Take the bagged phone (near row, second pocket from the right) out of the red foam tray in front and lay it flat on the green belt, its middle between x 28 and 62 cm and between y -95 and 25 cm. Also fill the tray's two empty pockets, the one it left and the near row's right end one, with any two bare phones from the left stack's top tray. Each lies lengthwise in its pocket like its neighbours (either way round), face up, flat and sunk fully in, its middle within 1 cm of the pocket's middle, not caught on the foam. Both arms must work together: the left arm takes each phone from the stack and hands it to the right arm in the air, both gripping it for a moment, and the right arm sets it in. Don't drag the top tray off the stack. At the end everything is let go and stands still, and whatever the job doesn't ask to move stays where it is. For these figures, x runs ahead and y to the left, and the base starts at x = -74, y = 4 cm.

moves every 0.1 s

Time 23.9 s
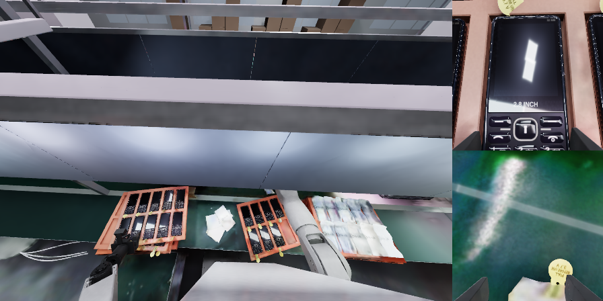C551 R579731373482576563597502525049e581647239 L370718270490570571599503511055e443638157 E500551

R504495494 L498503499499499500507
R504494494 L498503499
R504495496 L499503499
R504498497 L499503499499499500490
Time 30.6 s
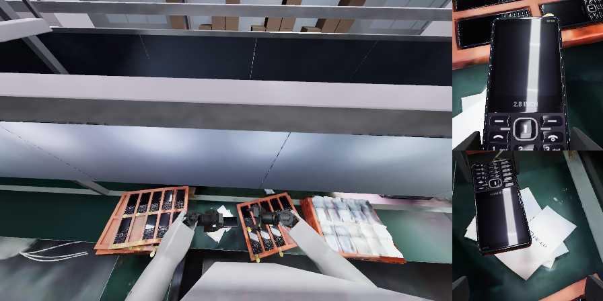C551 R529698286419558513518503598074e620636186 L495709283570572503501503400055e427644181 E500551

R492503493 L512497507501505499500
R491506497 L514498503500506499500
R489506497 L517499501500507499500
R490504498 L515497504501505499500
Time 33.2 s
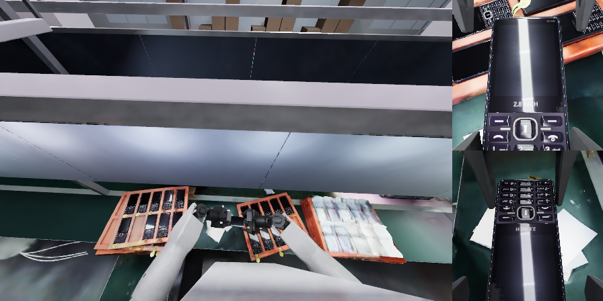C551 R522706283419558510514502599074e615639187 L505709285570571493487503401055e430647190 E500551

R498507501
R498507500
R497507499499499500500
R498504500
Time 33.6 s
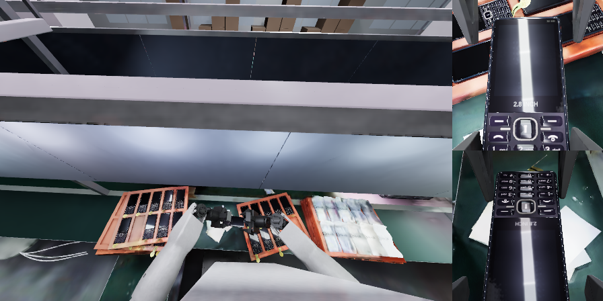C551 R521709283419558509514503599074e614640188 L505709285570571493487503401055e430647190 E500551

R499501501500499500495
R500500501500500500495
R500500500500500500492
R500500499500500500492
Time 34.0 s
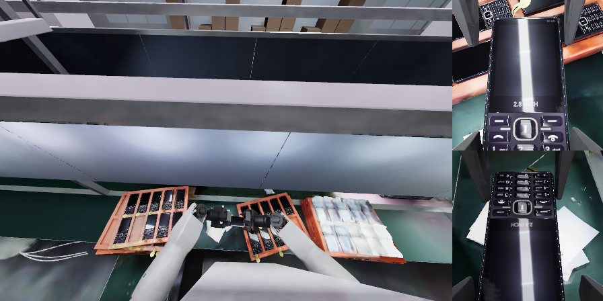C551 R521709284419558510513503599065e614640189 L505709285570571493487503401055e430647190 E500551

R500500498500500500492
R500500499500500500492
R500500500500500500492
R500500501500500500492
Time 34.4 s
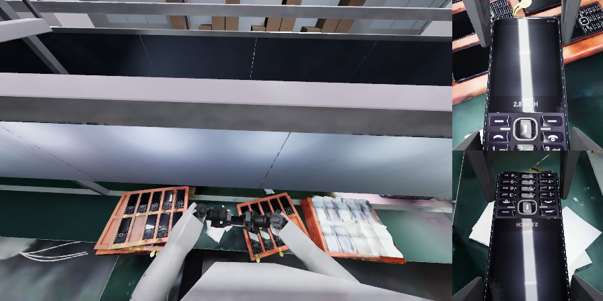C551 R521709283419558509513503599055e614640189 L505709285570571493487504401055e430647190 E500551

R500500500500500500492
R500500500500500500495
R500500500500500500495
R500500500500500500506
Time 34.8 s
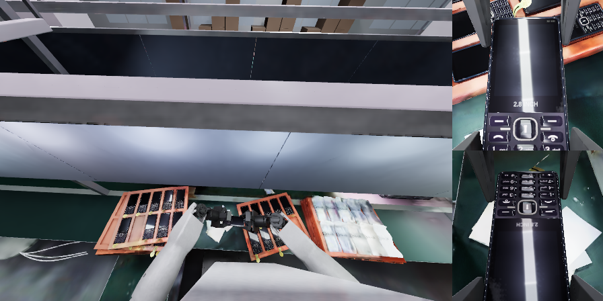C551 R521709283419558509513503599055e614640189 L505709285570571493487504401055e430647190 E500551

hold
hold
hold
L500500500500500500515
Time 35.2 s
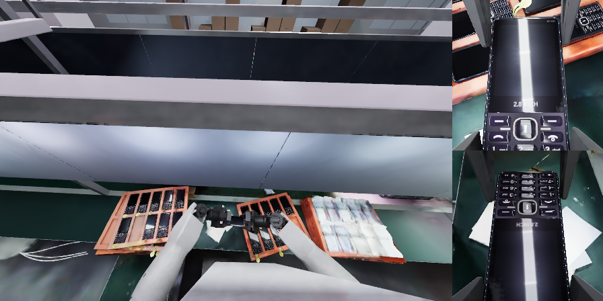C551 R521709284419558509513503599055e614640189 L505709285570571493487504401057e430647190 E500551

L500500500500500500515
L500500501500500500510
hold
hold
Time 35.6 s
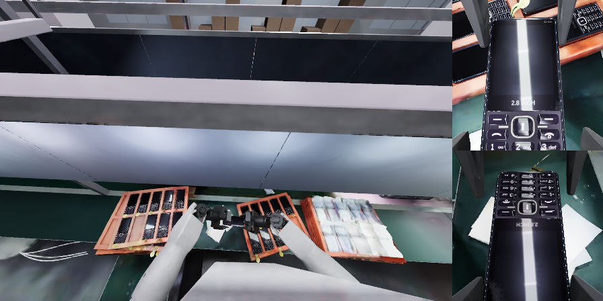C551 R521709283419558509513503599055e614640189 L505708285570571493486503401068e429646189 E500551

hold
R512500500 L488491501500498500500
R525500500500501500500 L475483501500496500500
R532501499500502500500 L467479500500494500500
R540504496501507498500 L462490493499490501500
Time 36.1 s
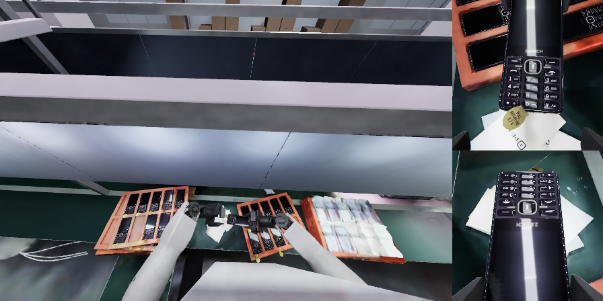C551 R530709284419558512516502599055e618637187 L496701288571571499493506400068e426645186 E500551

R538505493501510497500 L464498489499486500500
R527505489500508498500 L475503487498488500500
R526507488499509498500 L475505485498488500500
R530506492501512498500 L471503489499485499500
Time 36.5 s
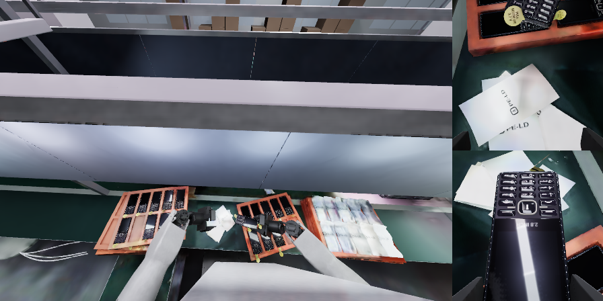C551 R542711282424561524529499596055e622633178 L484701286570571512511506401068e424641176 E500551

R523502495501509499500 L475500495499488500500
R524506489500509498500 L477504489498488500500e499489477
R528506492501512498500 L475504488499485499500
R521503495501509499500 L476501493499488500500
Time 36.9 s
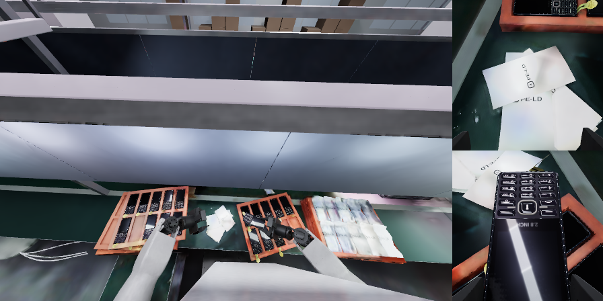C551 R553713281431562537544496590055e623628170 L472701285566571525530506405068e424637167 E500551

R522506489499508499500 L475505488498488500500
R527505492501512499500 L475503489499485499500
R522502496501510499500 L477501494499487500500
R522506489500509498500 L478505488498488500500
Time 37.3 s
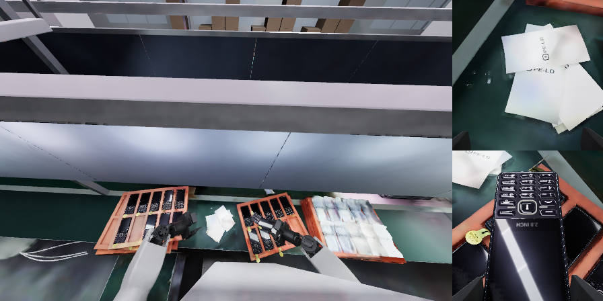C551 R563715279438564546555493583055e624625163 L462702283560571536546505411068e427634158 E500551

R525506490500511498500 L474503491499485499500
R520503494501509499500 L476501494499487499500
R522506491500509499500 L476504490498488499500
R528506494501512498500 L474503491499485499500
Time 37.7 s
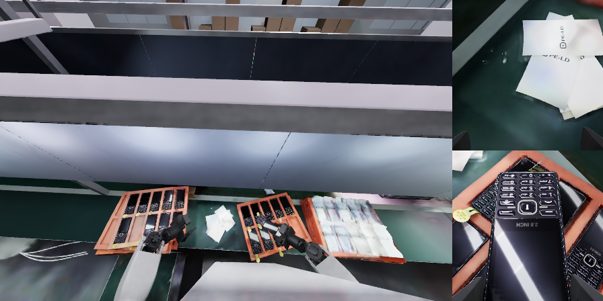C551 R572716276447564555566491575055e622622157 L452702282554571546562505421068e432632153 E500551

R521503496501510499500 L475502494500487500500
R522505492501510499500 L477504490499488500500
R528506493501512498500 L474503491499485499500
R520505493501509499500 L476502494499487499500
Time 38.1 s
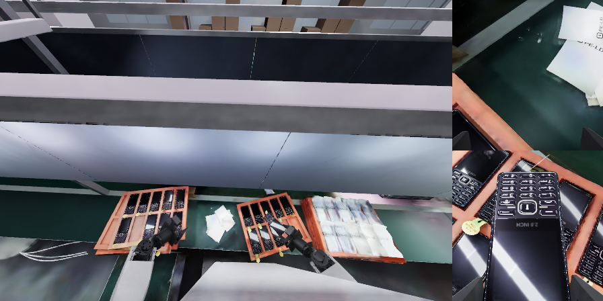C551 R582718275458564564576487564055e619621152 L440702280543571556576505435068e438631149 E500551

R522506492501510499500 L477503491499487499500
R529506494501513498500 L474503492499485499500
R523504495501510498500e497496492 L476502494499488500500
R521505492500509499500e498495492 L477503491499488499500e525502498
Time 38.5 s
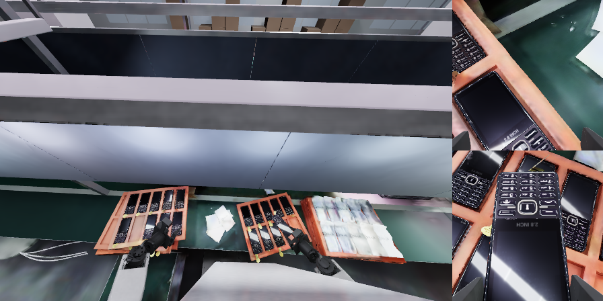C551 R592720273469564570584484552055e616620148 L430702279533571562586505448068e445630146 E500551

R528505493501511498500 L472503492500484499500e529504500
R522504495501509498500 L477503494499486499500
R523506493501510499500 L481504494499488499500
R529506493501512498500 L472502495500485499500
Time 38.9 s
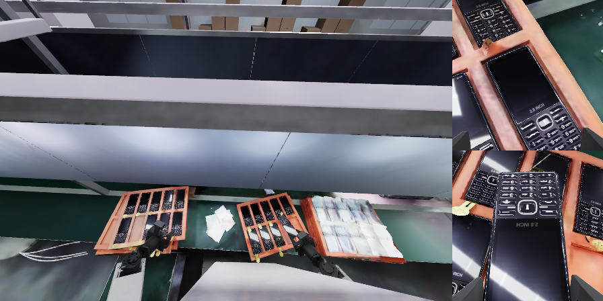C551 R601721271481564575590480540055e613619145 L420703276521571567594504466068e452631146 E500551

R522504495501510499500 L473501496500487500500
R523507494501510498500 L478503495500488499500
R529509494502512498500 L474502495500485499500
R523506496502509499500 L475501496500487499500
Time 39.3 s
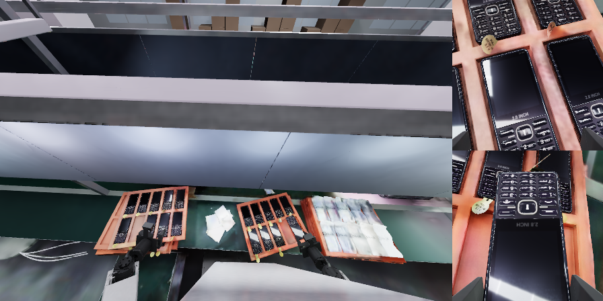C551 R611724269494562578594477526055e609620143 L408703274507571570599505485068e458632147 E500551

R517510497501506499500 L477504496500488499500e503502503
R516513499501505498500 L476505497500487499500e501503504
R515512501501504499500 L474504495499488500500
R510510504 L478506496500492500500
